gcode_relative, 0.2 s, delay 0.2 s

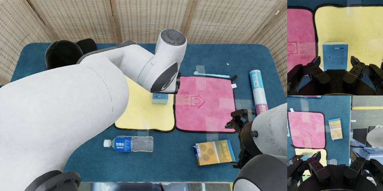R 327 -244 303, 0 0 -100, -100 0 0, 85. L 579 -77 79, -2 2 -100, 1 100 2, 85. Camera 276 -18 746, 38 2 -93, 4 -100 -1

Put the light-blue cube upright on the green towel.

T2 G91 G1 X0.4 Y0.4 Z-4.5 A0.0 B0.0 C0.0 S84.8
